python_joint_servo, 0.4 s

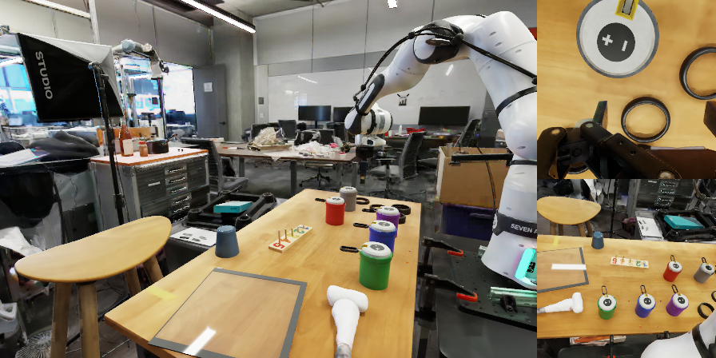R joints -24 29 -21 -111 16 136 117, 449 -425 124, 0 2 -100, 15 -99 -2, 82. Camera 251 832 426, 46 -86 -23, -88 -48 -1
arm.servo_j([-0.416, 0.501, -0.367, -1.931, 0.278, 2.365, 2.041])
arm.gripper.move(0.082)

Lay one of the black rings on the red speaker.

arm.servo_j([-0.477, 0.441, -0.367, -2.091, 0.269, 2.490, 1.799])
arm.gripper.move(0.083)
